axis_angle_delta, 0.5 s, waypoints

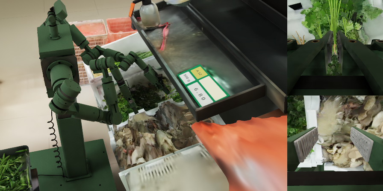R 364 -263 141, 35 0 -94, 2 -100 0, 58. L 636 -33 42, 60 -18 -78, -26 -96 1, 7. Camera 3 -1772 1399, 21 77 -60, 96 -26 0

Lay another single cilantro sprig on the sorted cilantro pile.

right position: 0.0 0.0 0.0; rotation: 0.17 0.84 0.51 0.1; gripper: 6.0
left position: 3.3 -1.0 -1.8; rotation: 0.07 -0.82 -0.56 2.0; gripper: 2.4
